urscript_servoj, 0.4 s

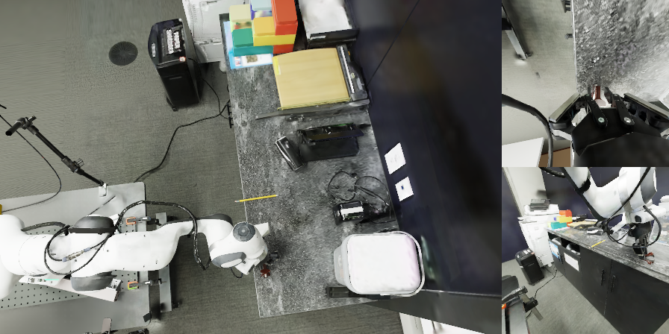R joints -5 63 3 -60 -26 133 100, 822 -99 28, 19 -29 -94, 98 8 17, 34. Camera 768 -132 1427, 3 30 -95, 100 -10 0
servoj([-0.0893, 1.0944, 0.0528, -1.0448, -0.4606, 2.3214, 1.7386])
rq_move(152)

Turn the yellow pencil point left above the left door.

servoj([-0.0850, 1.0512, 0.0559, -1.0884, -0.4635, 2.3183, 1.7468])
rq_move(153)
